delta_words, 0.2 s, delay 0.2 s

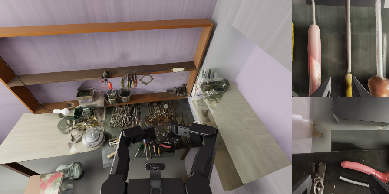R 249 1159 550, 4 93 -37, -99 0 -11, 70. L 52 1244 566, 2 92 -40, -99 -2 -10, 25. Camera 1273, 0 72 69, 100 -1 0

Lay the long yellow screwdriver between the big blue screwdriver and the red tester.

R right 0 open 1 L left 4 up 92 away 12 tipaway 1 tipright 1 open 46
